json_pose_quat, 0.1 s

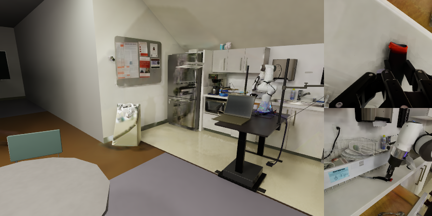R 450 313 15, 22 15 -96, -53 85 1, 27. Camera -3007 -694 587, 71 67 -23, 69 -73 0
{"arm": {"position": [0.450, 0.313, 0.015], "rotation": [0.129, -0.272, 0.953, 0.042], "gripper": 0.027}}

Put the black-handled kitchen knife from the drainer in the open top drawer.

{"arm": {"position": [0.398, 0.297, 0.022], "rotation": [0.131, -0.339, 0.930, 0.049], "gripper": 0.000}}
